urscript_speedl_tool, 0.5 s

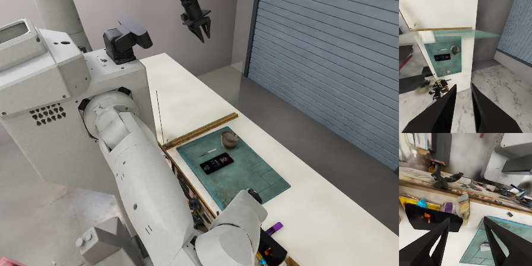R 157 907 423, 0 100 1, -75 -1 66, 67. L 24 413 1009, 41 91 -1, 78 -34 52, 29. Camera 1214, 0 68 73, 100 0 0

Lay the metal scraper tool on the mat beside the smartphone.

speedl(in_tool([0.007, 0.001, 0.020, -0.01, 0.00, -0.01]), a=5) # right
rq_move(60) # right
speedl(in_tool([0.000, 0.000, 0.000, 0.00, 0.00, 0.00]), a=5) # left
rq_move(170) # left
